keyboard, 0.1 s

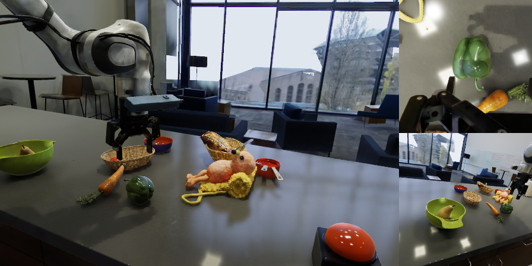R -169 254 664, 0 100 0, -75 0 -67, 88. Camera 400, 1 26 97, 100 -4 0

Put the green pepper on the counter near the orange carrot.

-
